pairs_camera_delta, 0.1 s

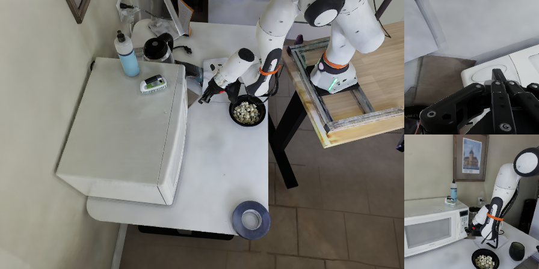R -4 -158 1382, -51 45 73, -26 73 -63, 0. Camera 1275, 0 -44 -90

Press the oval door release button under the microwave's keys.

position x=-3 y=+1 z=+2 rotation rx=+0.4 ry=-0.6 rz=-0.4
